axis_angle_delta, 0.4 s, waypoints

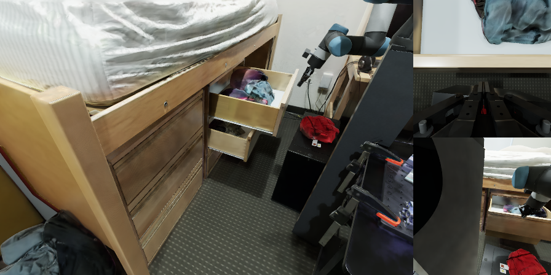R 354 -269 -427, 31 7 -95, 21 -98 0, 2. Camera 105 899 -18, 49 -63 -60, -78 -62 2

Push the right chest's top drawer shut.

position: -0.1 -0.8 -3.6; rotation: -0.80 0.60 0.00 0.3; gripper: 0.0
